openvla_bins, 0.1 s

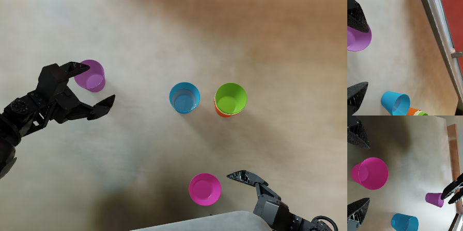R 102 186 913, -72 -21 66, 41 -89 17, 92. L -172 -86 960, 59 -39 71, 66 73 -14, 92. Camera 1046, 0 -19 -98

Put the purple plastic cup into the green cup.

128 128 128 128 128 128 254 122 128 129 128 128 126 255
